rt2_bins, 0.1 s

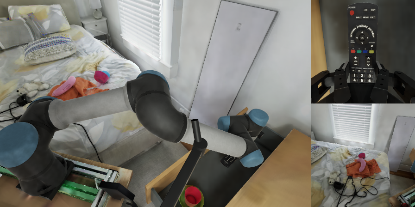R 408 -768 -37, 2 0 -100, -62 -79 -2, 46. Camera -171 -470 752, 72 19 -67, 25 -97 0

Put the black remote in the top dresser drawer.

0 128 128 122 128 128 128 236
